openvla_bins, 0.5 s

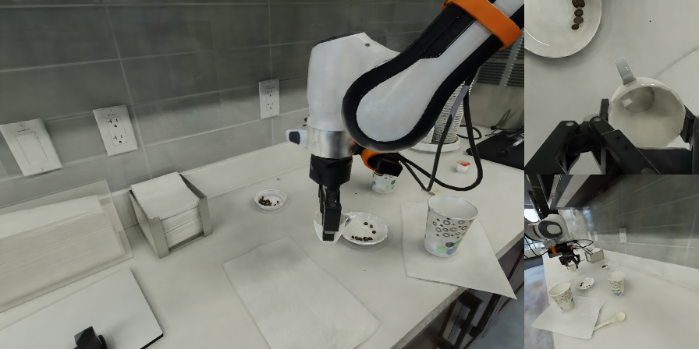R 131 105 555, 6 88 47, -12 47 -87, 63. Camera 456, -5 -88 -47

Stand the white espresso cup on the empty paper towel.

90 159 112 128 128 128 67
